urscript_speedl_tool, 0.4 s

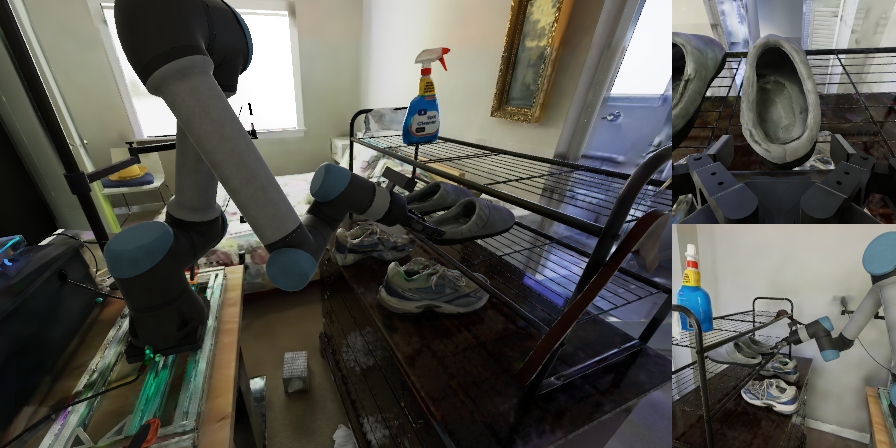R 212 291 576, 82 49 28, 31 2 -95, 85. Camera 474, -1 44 90, 100 3 0

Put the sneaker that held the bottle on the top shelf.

speedl(in_tool([0.014, 0.030, -0.105, -0.03, -0.47, 0.01]), a=5)
rq_move(0)
